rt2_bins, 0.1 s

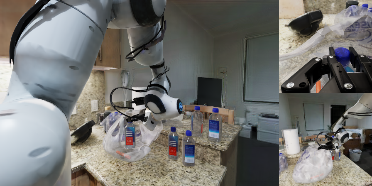R 557 259 219, 11 94 -33, 99 -12 -1, 30. Camera -67 -265 435, 81 59 -7, 59 -81 -1

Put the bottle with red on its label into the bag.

0 128 136 125 128 128 130 255
